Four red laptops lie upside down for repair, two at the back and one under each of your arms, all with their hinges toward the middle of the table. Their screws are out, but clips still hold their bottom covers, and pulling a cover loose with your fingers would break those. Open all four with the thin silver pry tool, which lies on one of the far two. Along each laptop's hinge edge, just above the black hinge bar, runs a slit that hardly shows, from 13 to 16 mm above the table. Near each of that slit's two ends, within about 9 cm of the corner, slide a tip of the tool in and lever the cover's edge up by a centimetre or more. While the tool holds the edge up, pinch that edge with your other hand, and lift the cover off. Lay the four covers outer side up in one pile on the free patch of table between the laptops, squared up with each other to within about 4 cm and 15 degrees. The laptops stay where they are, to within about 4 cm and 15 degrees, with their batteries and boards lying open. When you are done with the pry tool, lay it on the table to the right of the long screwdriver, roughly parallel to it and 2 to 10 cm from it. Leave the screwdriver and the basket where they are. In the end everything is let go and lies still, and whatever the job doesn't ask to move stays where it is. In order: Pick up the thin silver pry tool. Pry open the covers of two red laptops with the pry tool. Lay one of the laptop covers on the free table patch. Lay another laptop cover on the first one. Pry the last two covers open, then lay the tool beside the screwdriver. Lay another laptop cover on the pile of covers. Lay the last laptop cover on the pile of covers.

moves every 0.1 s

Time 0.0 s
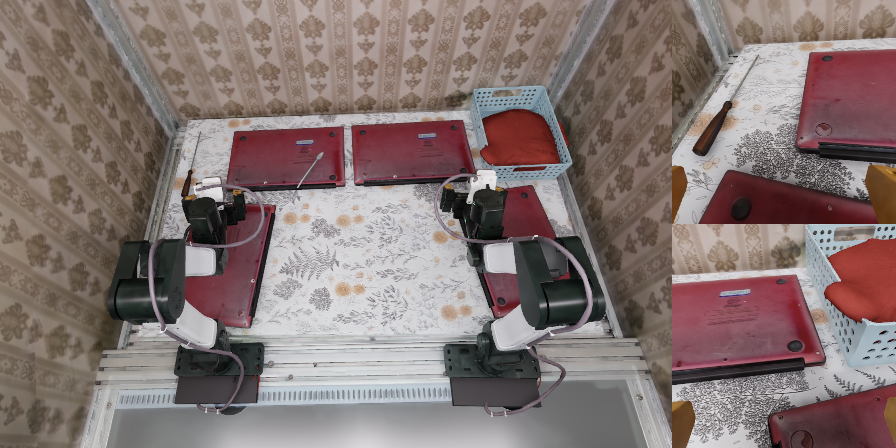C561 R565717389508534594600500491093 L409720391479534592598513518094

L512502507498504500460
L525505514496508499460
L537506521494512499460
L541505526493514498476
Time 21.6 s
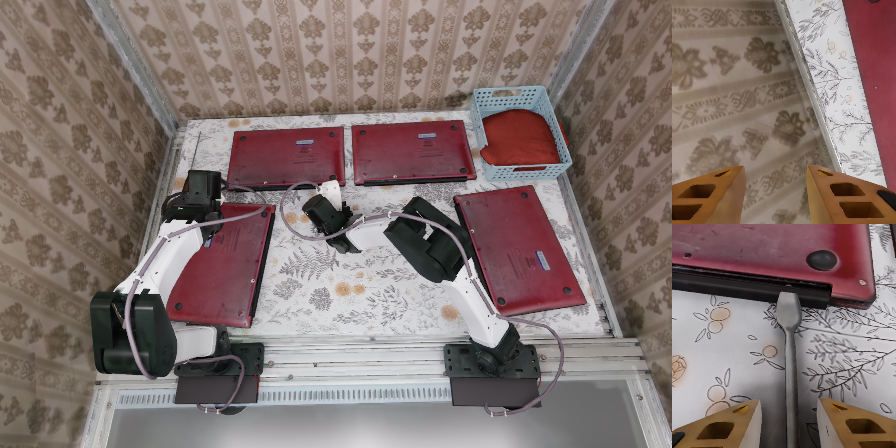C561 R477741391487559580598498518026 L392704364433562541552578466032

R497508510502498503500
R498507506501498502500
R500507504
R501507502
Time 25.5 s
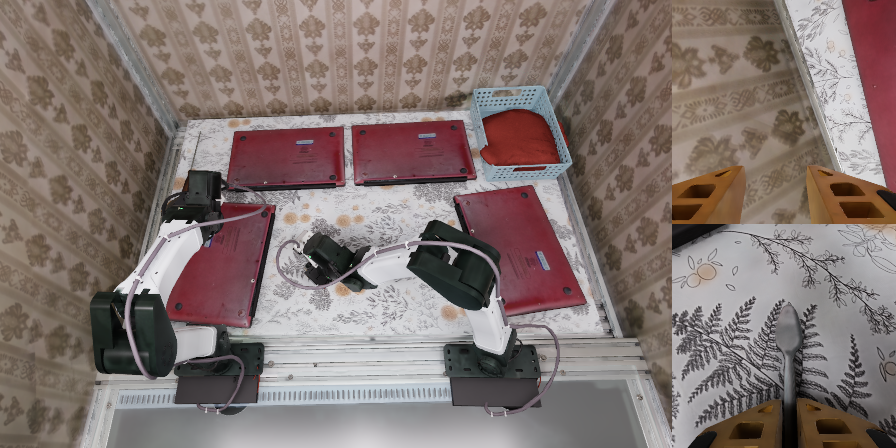C561 R469740347448574543561497579005 L392704364433562540552578466032

R461451469506478513495
R465451475506482513495
R464452470505480512495
R464453466504478512495
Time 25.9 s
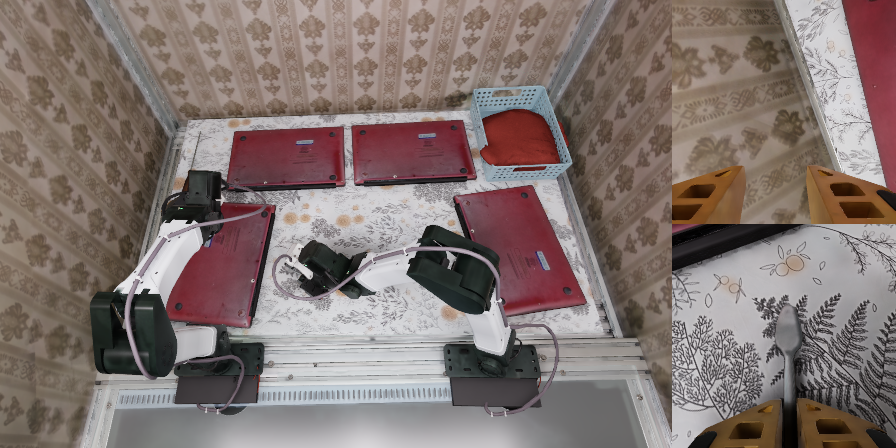C561 R465740338441575531546499589005 L392704364433562540552578466032

R466453472505481512495
R465454471504481512495
R465456472504482512495
R465457472504482512495
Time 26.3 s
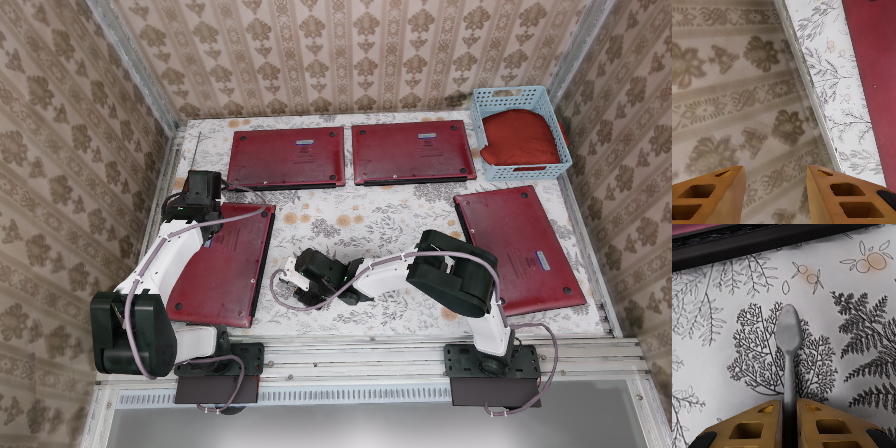C561 R463740330437575520532501595005 L392704364433562540552578466032

R466457477504484512495
R467460481504487512495
R469462486504489512495
R469464489504490512495
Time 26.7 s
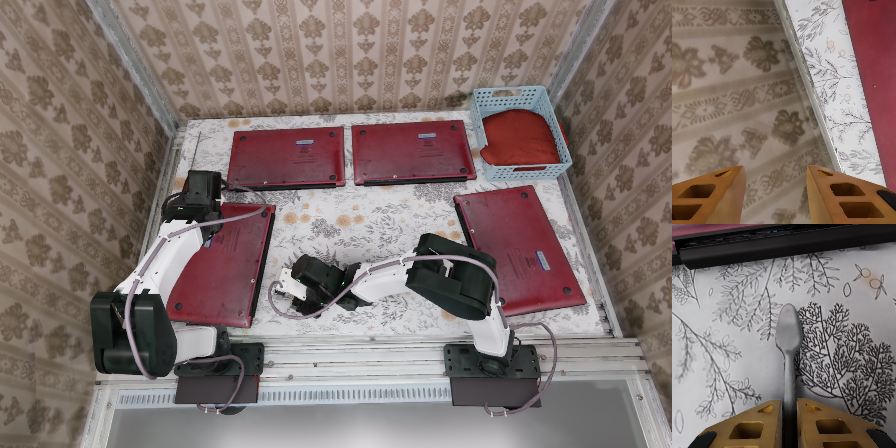C561 R462740324435575512521503598005 L392704364433562540552578466032

R469465491504491512495
R469467492504492512495
R470467494504493512495
R471469495504494512495
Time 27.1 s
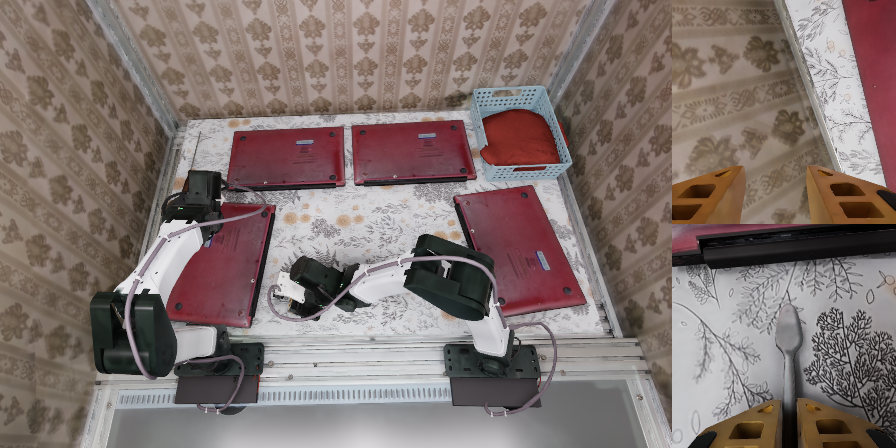C561 R461740322435575509517503599005 L392704364433562540552578466032

R472472495504495512495
R472474495504495512495
R473473496503495511495
R474473496503496511495
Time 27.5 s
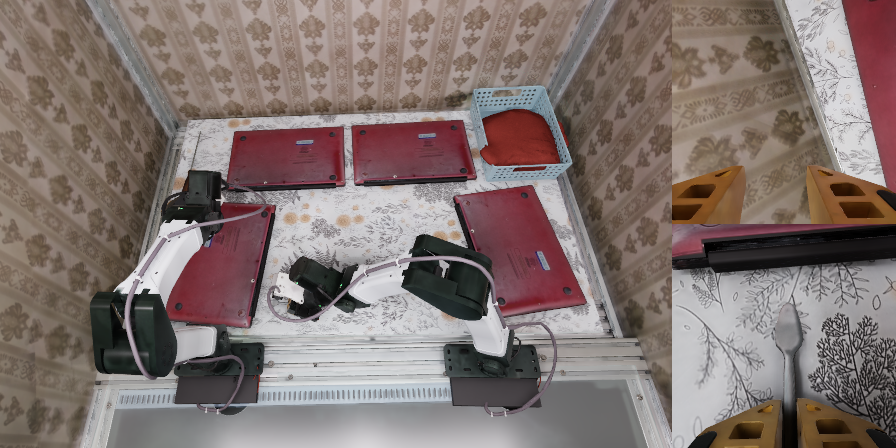C561 R460741322434574508516503599005 L392704364433562540552578466032

R475472496503496510495
R476472496503496510495
R476472497503496510495
R476472496503496510495
R478473498504497510495
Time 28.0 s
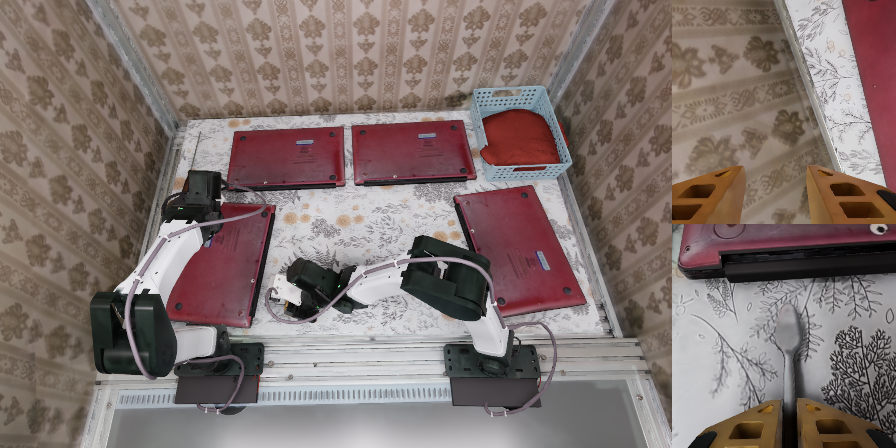C561 R458740321433574506513504599005 L392704364433562540552578466032

R483476502503499509495
R488481505503500507495
R492484505502501506495
R494486505502501504495
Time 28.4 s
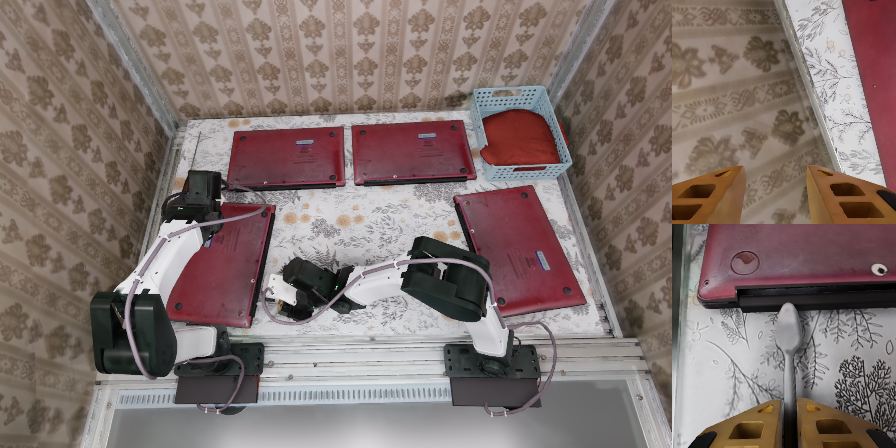C561 R455737320429570506511503599005 L392704364433562540552578466032

R497489504502501503495
R498491503
R499492503
R499493502
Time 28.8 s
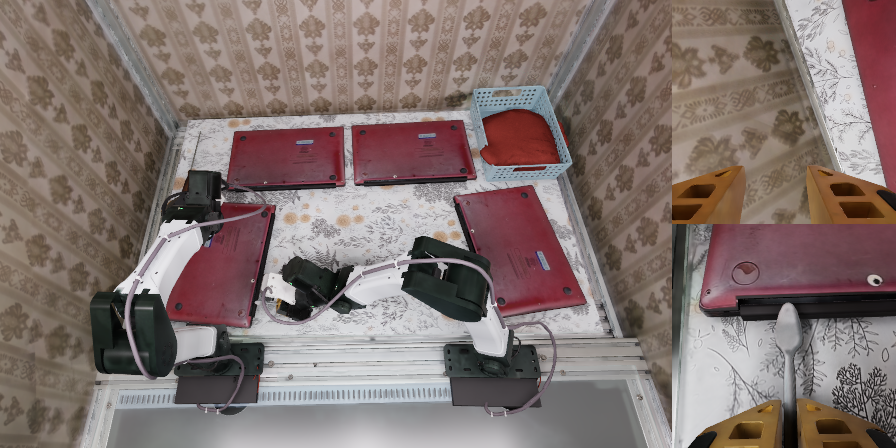C561 R454736321428569507511502599005 L392704364433562540552578466032

R500494502
R500497502
hold
R501502501
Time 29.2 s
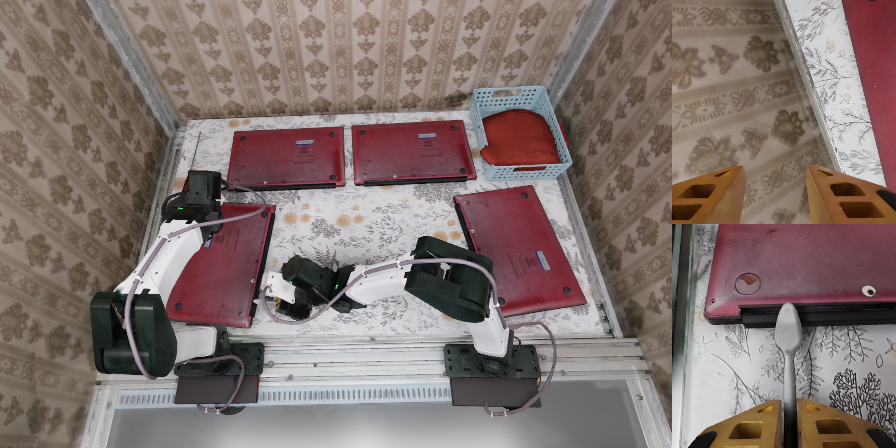C561 R454734321427568507512502599005 L392704364433562540552578466032

R501502501
R501502501
R501502501
R501502501
R501502500
R501502500
R501502500
R501502500
R500505500
R498507500499500499495
R497509500499500498495
R498512499
R500516499498500496495
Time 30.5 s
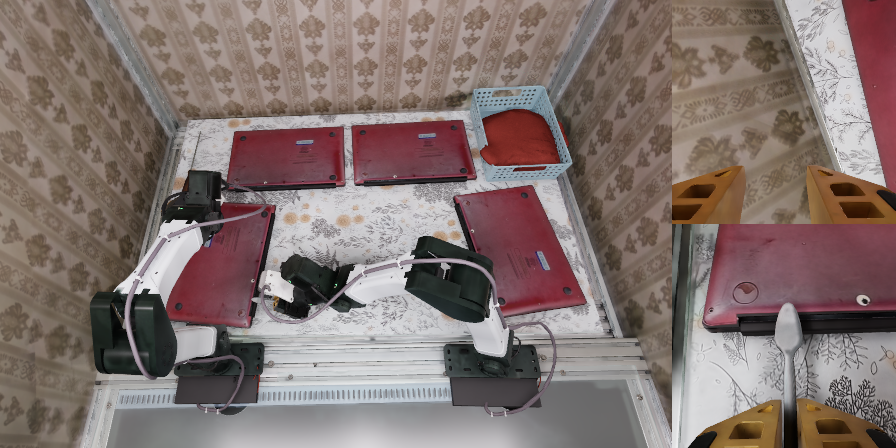C561 R453733321426567508512501599005 L392704364433562540552578466032

R502520498498500495495
R502520498498500495495
R503520498498500495495
R504519497498500495495
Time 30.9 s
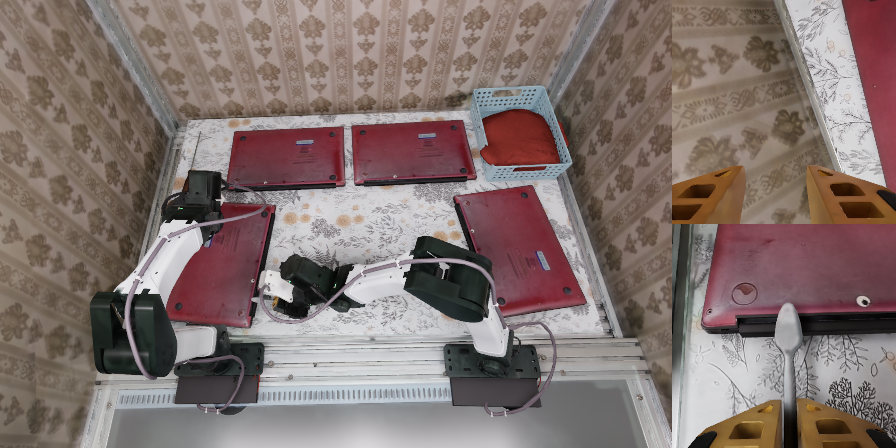C561 R452734321426567508512501599005 L392704364433562540552578466032

R504519497498500496495
R504516497498500496495
R503510498498500497495
R502505498
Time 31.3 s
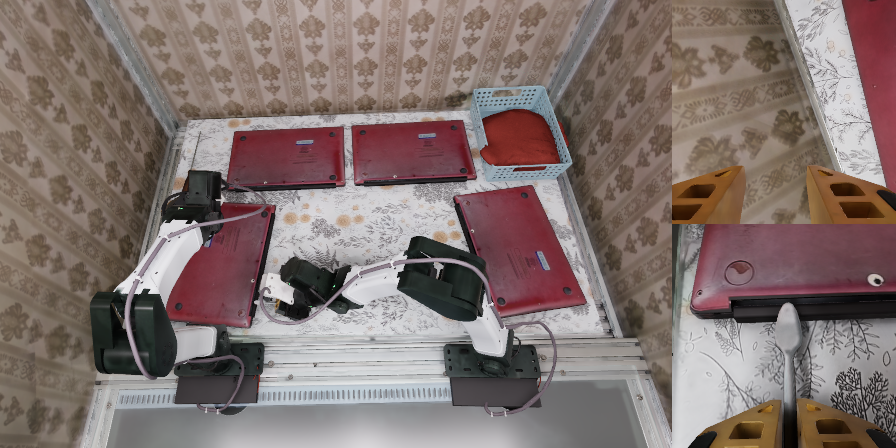C561 R453738321428569507512502599005 L392704364433562540552578466032

R501502498
R501502498
R501502499
R501502499
R501501499
hold
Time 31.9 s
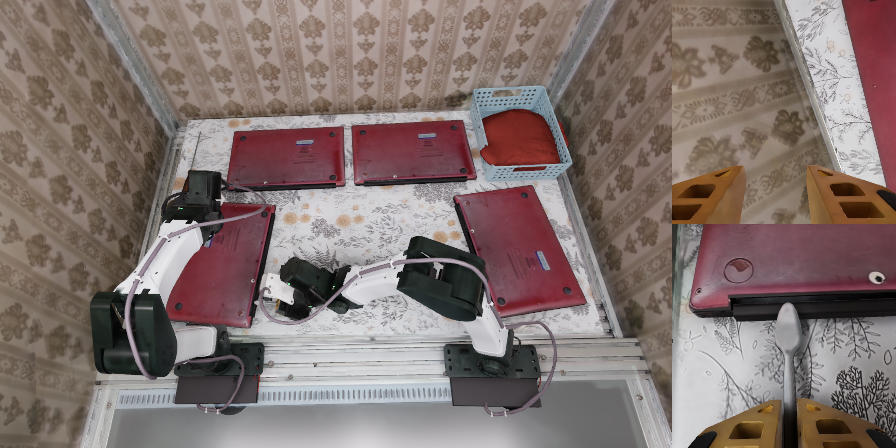C561 R453738321429570507512502599005 L392704364433562540552578466032

hold
hold
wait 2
R500502500
R500504499
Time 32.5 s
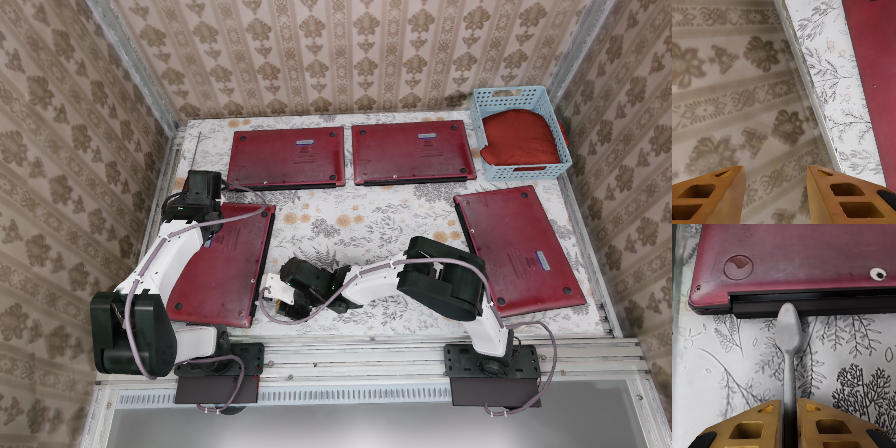C561 R453738321429570507512502599005 L392704364433562540552578466032

R501504500
R500502500
R497501500
R495501500
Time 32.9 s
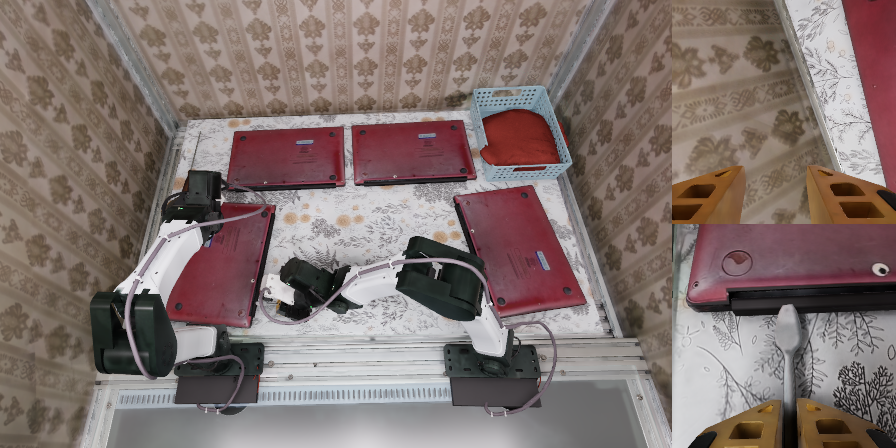C561 R453739321430571507512502599005 L392704364433562540552578466032

R493500501
R493499500
R495497500501500501495
R497497499
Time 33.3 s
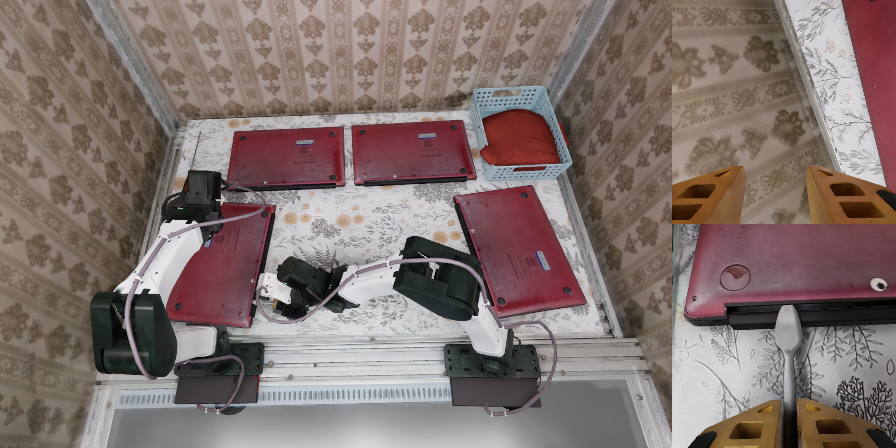C561 R451738322429570507512502599005 L392704364433562540552578466032

R499498499
R499498499
R499498499
R499498499
R499498499
R499498499
R499498499
hold
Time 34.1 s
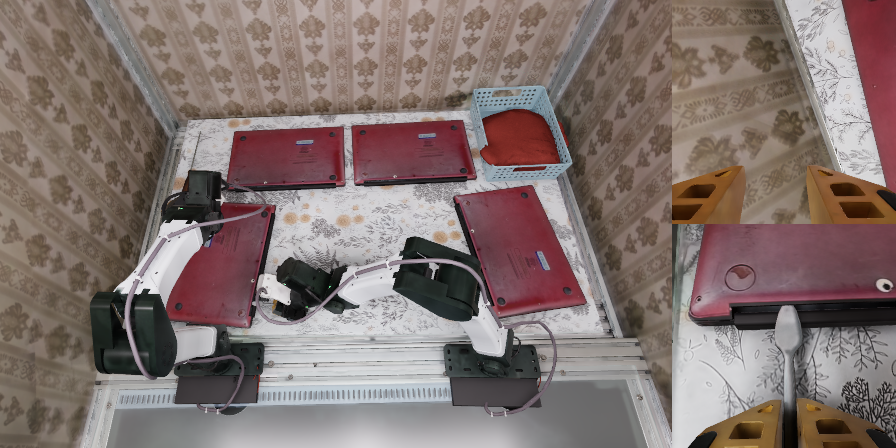C561 R451738321429570507512502599005 L392704364433562540552578466032

hold
R499499501
R499498501
R499498501
R499499501
R499496501500500502495
R499494502
R496494502
R494494502
R491494502
R487495503501500504495
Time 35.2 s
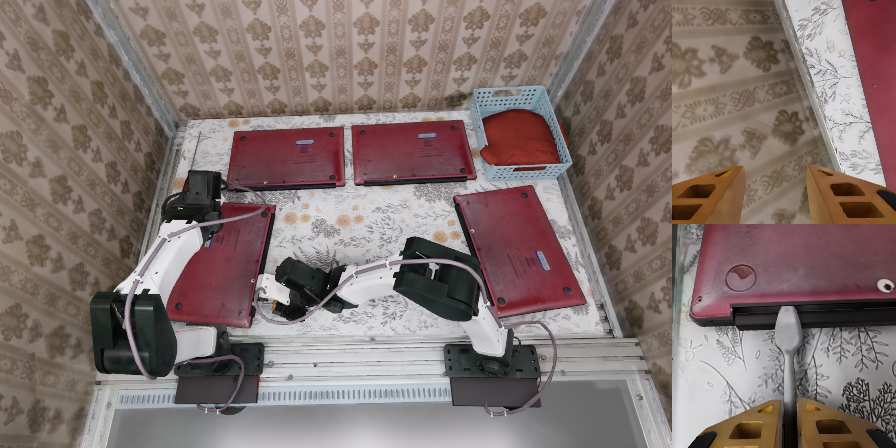C561 R451738321430571506512503599005 L392704364433562540552578466032

R485497503501500504495
R483498503501500505495
R484499502501500505495
R485500502501500504495
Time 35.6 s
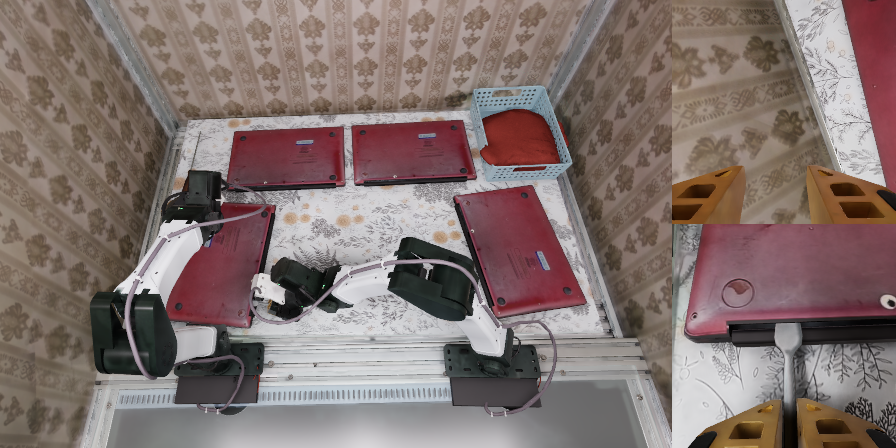C561 R448739321429571507512503599005 L392704364433562540552578466032

R488500502501500504495
R490499502501500503495
R493498501500500501495
R494497501500499498495
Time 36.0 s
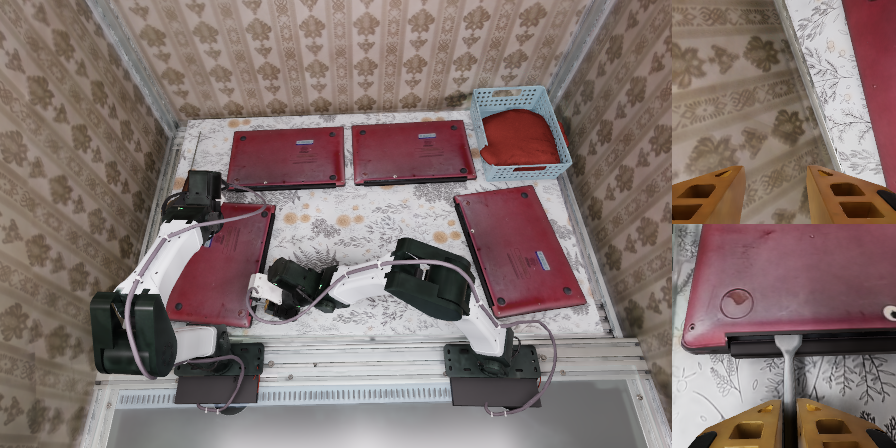C561 R447739321430571507512502599005 L392704364433562540552578466032

R495495501500499495495
R496494500500499492495
R496493500500499491495
R496492500500499490495
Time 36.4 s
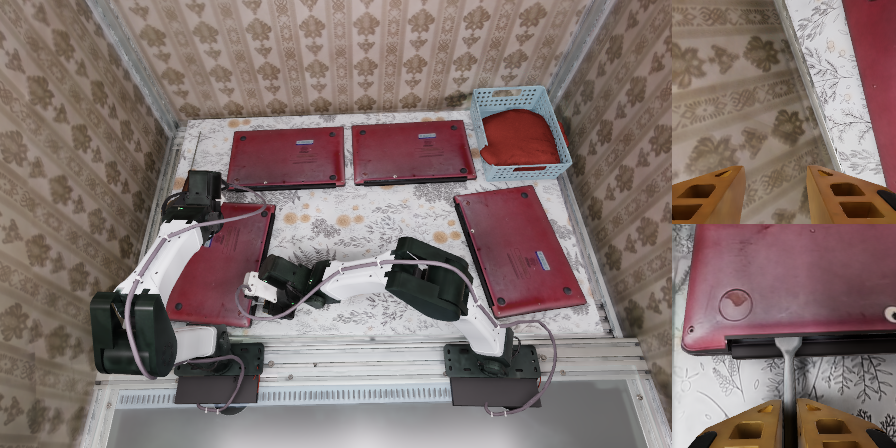C561 R446737321437577506513503599005 L392704364433562540552578466032

R496492500500498491495
R497492500500498493495
R496491500501498496495
R496491500
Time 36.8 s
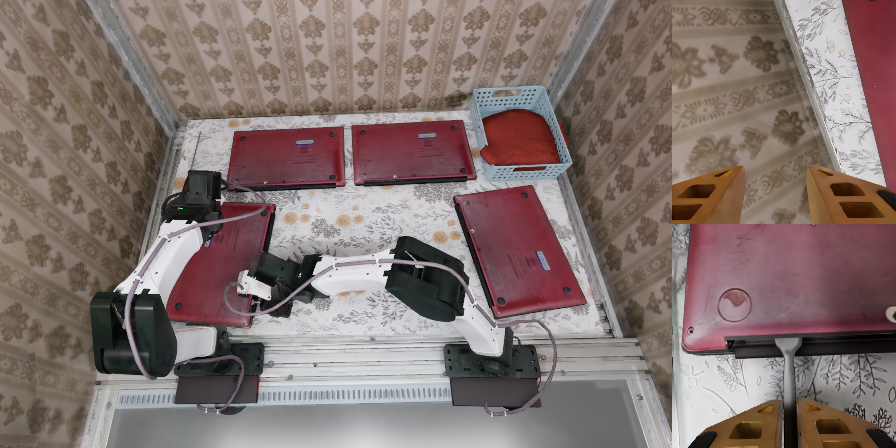C561 R446734321444583505513503599005 L392704364433562540552578466032

R496492500
R496493500
R496494500
R496494500
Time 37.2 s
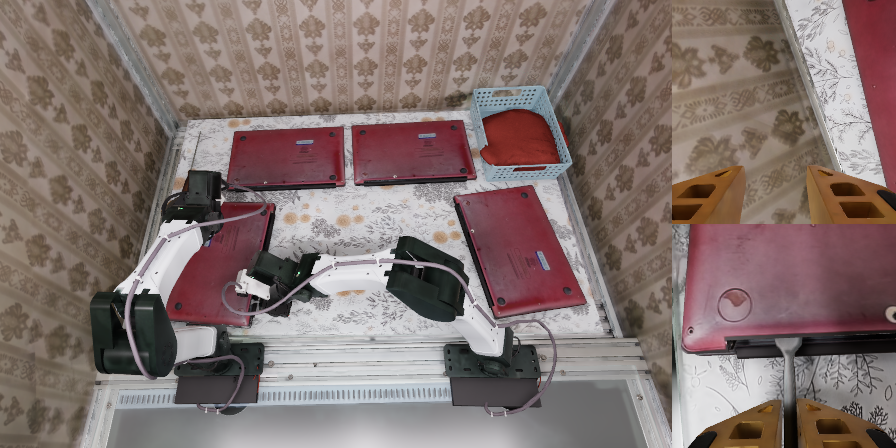C561 R446733321445583505513503599005 L392704364433562540552578466032

R496495500
R496495500
R496495500
R496495500
R496495500
R496496500
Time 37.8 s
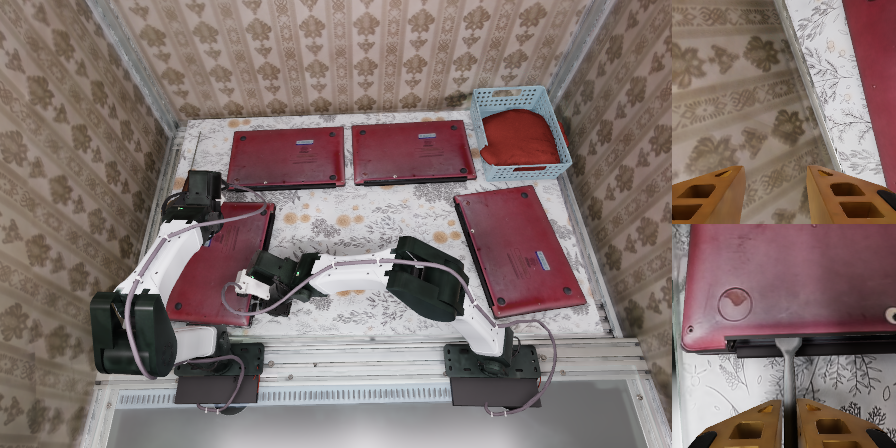C561 R446733322445583505512502599005 L392704364433562540552578466032

R496496500
R496496500
R496497500
R497497500
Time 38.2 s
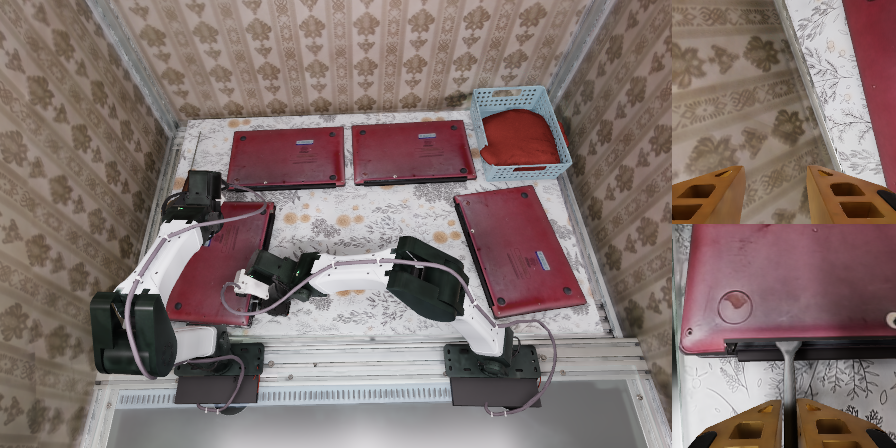C561 R445732322444583505511501599005 L392704364433562540552578466032

hold
hold
hold
hold
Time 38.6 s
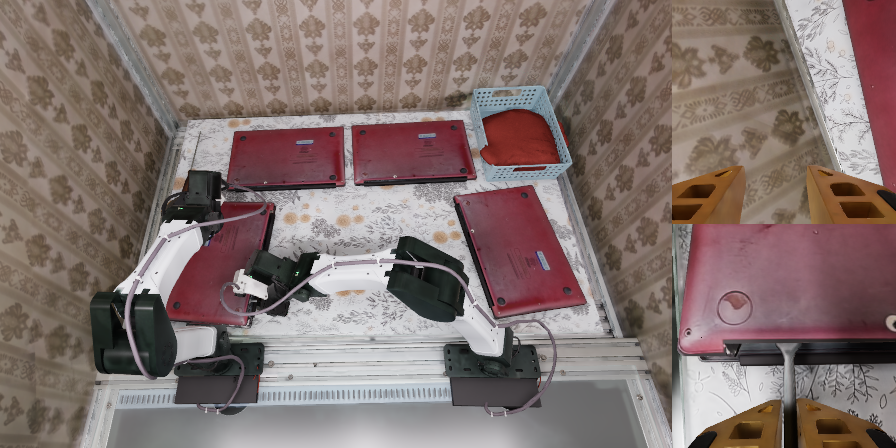C561 R445732322444582506511501599005 L392704364433562540552578466032

R501502501
R502502501
R502502500
R502502500
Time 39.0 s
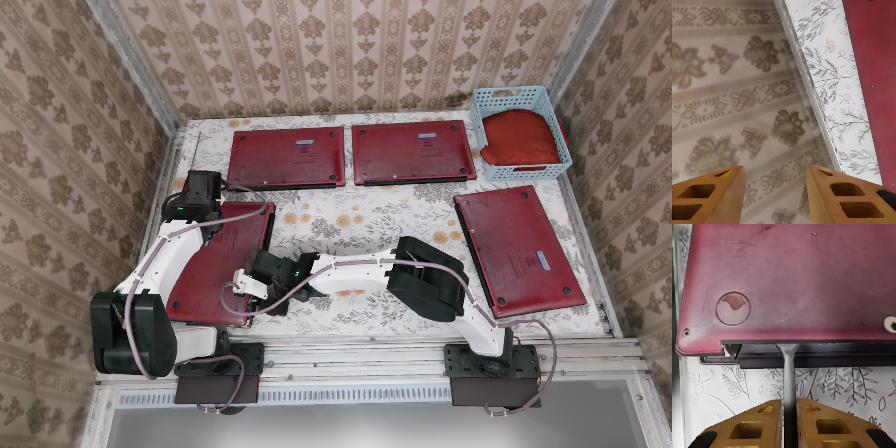C561 R444732322443582506511501599005 L392704364433562540552578466032

R503502500
R503502500
R503505501499500501495
R503507501500500504495
R503511501500500507495
R503511500500500510495
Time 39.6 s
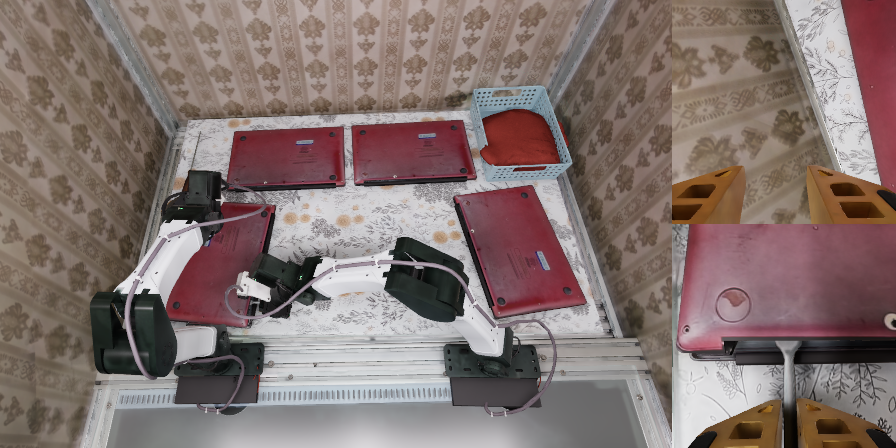C561 R445736321441580506511500599005 L392704364433562540552578466032

R499506500500499513495
R498504501500499515495
R497506501500499514495
R497507502500499514495
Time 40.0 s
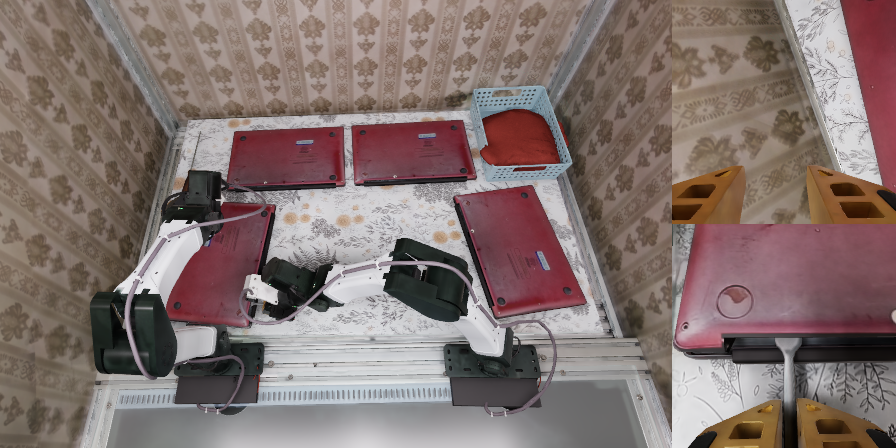C561 R446738321431572507510500599005 L392704364433562540552578466032

R497506501499500511495
R499505502499500508495
R500505503498500505495
R503507503498501502495
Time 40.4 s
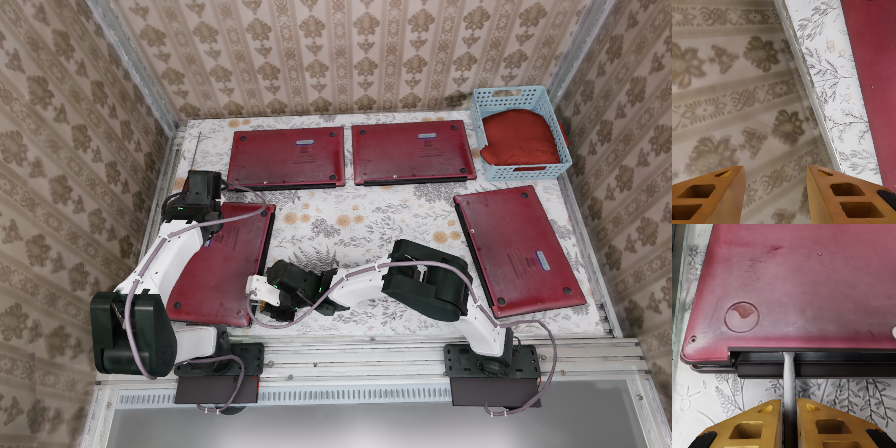C561 R444738321425565508509499600005 L392704364433562540552578466032

R508509502
R513510502497501499495
R518509501497501499495
R521506501497501499495
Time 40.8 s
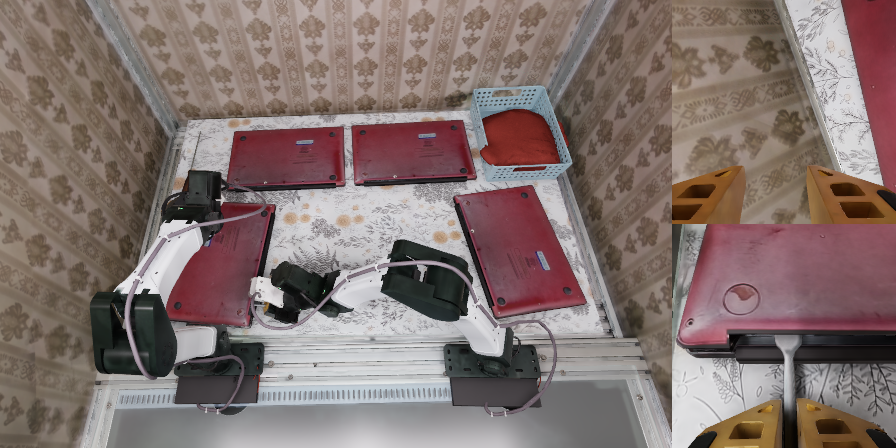C561 R446740321425566507510500600005 L392704364433562540552578466032

R522499501
R526497500497501498495
R527493501497501497495
R527490502498500496495
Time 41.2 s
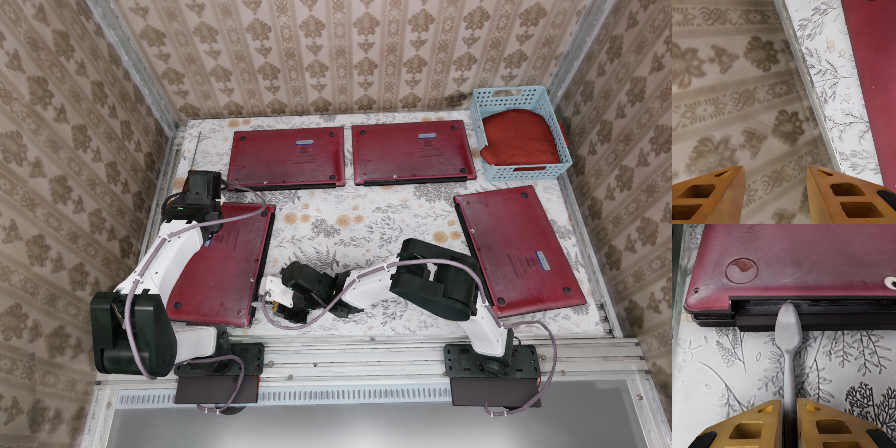C561 R452739321425565508511500599005 L392704364433562540552578466032

R524483512498500496495
R523480521498500495495
R520486533498500494495
R515491539498499494495
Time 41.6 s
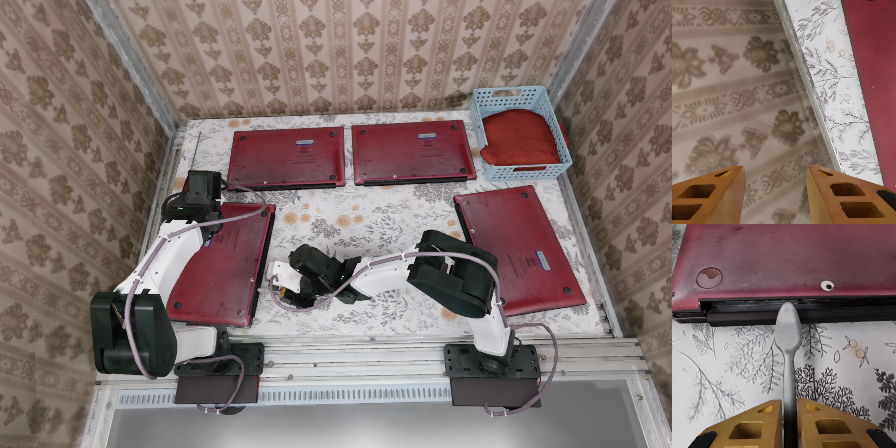C561 R456733329425566510513500599005 L392704364433562540552578466032

R509491540498498495495
R507496539498497495495
R508505537497496494495
R510516536495496493495
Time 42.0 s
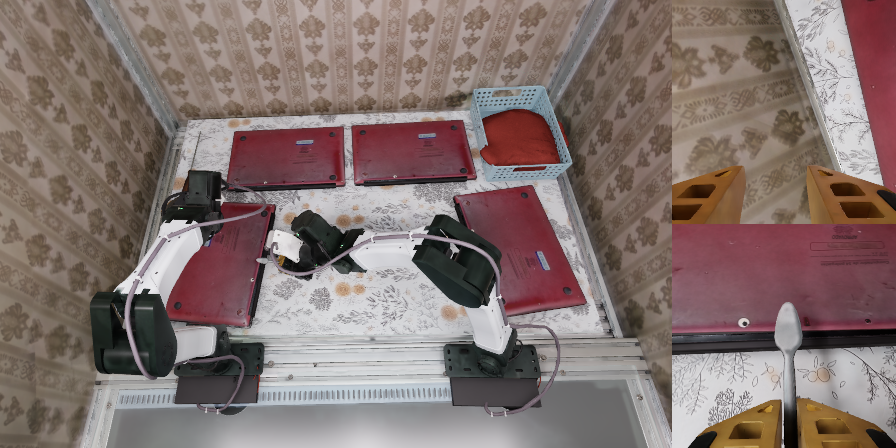C561 R455726345424564513514497599005 L392704364433562540552578466032

R511522523494496492495
R511521523494496492495
R509517526495496493495
R507514535495497494495
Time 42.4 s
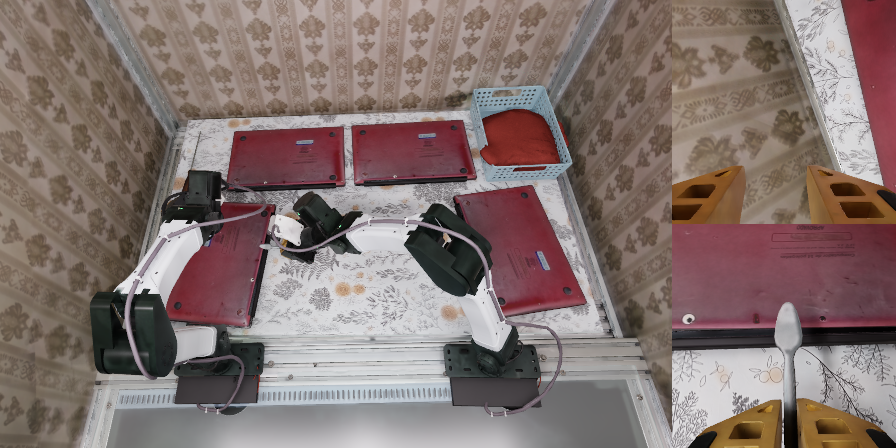C561 R456728356426566512513497599005 L392704364433562540552578466032

R509515527495498494495
R511516524494497494495
R510518519494496493495
R508517521494496494495
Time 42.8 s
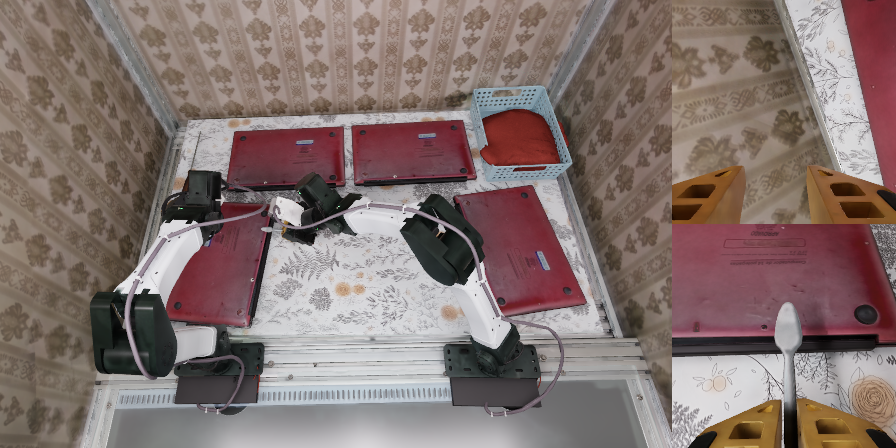C561 R456727367426566513513496599005 L392704364433562540552578466032

R510517521494497494495
R511517510493498494495
R510519505493498494495
R509520502492497495495
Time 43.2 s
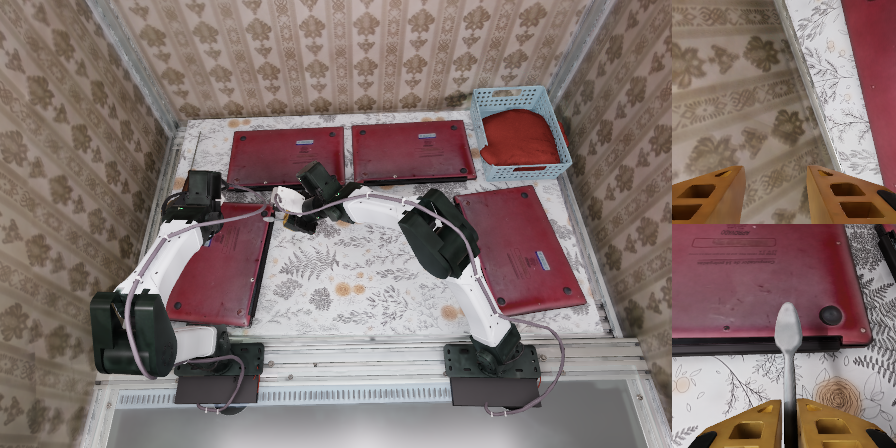C561 R456727373427567513513495599005 L392704364433562540552578466032

R508520505493497495495
R509519507493498495495
R510518506493499495495
R509518502493499496495
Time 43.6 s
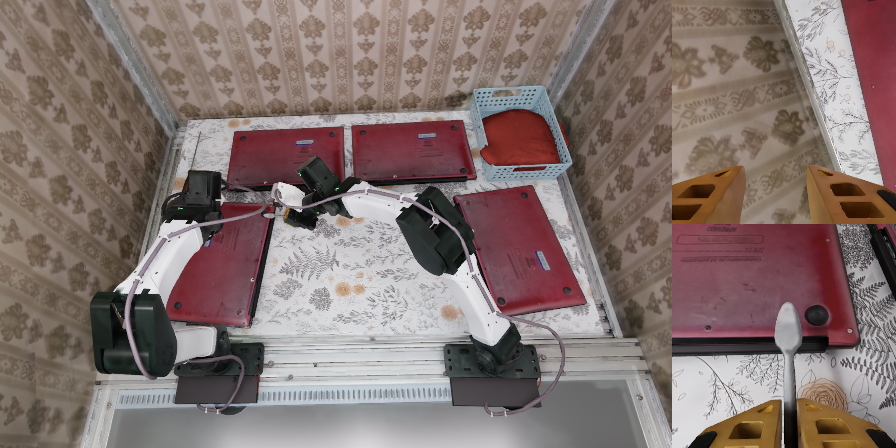C561 R456728376427567513513495599005 L392704364433562540552578466032

R508521499493498496495
R508523498493498496495
R508523498493498496495
R508520498494499496495
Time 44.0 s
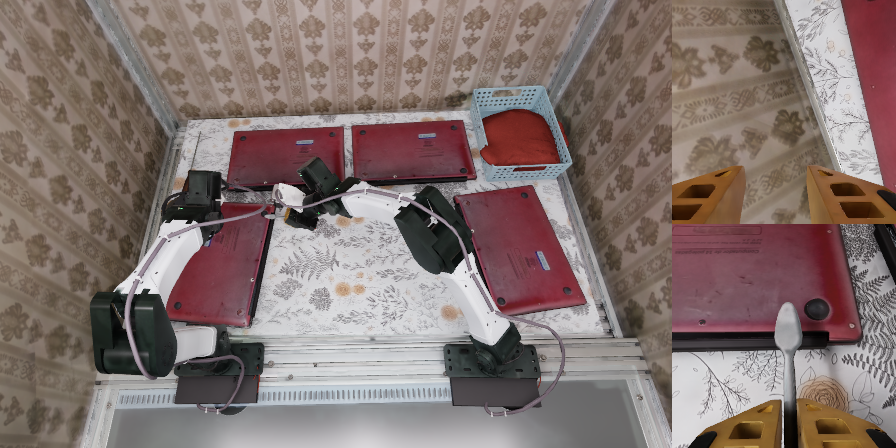C561 R457730377428568512512496599005 L392704364433562540552578466032

R507517498494499497495
R507515498494499497495
R507515498494499497495
R507515498494499497495
R507515498494499497495
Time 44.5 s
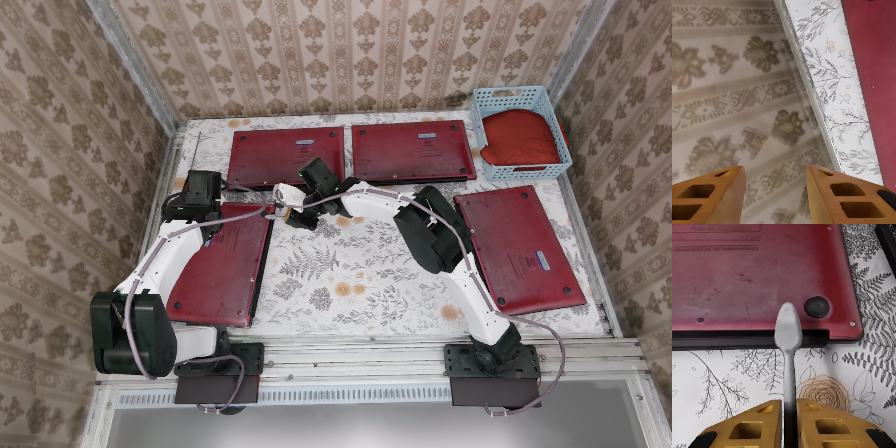C561 R457730377428568511512497599005 L392704364433562540552578466032

R507514498495499497495
R505510497496499497495
R502504497
R500500497
